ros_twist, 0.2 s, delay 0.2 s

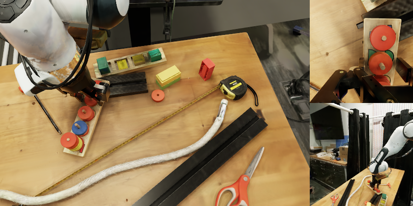R 569 -74 36, -8 8 -99, 23 97 6, 50. Camera 869 92 601, -46 0 -89, 0 100 0

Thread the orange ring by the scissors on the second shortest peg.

twist: {linear: {x: 0.004, y: 0.006, z: 0.075}, angular: {x: 0.00, y: -0.01, z: 0.03}}
gripper: {position: 0.050}
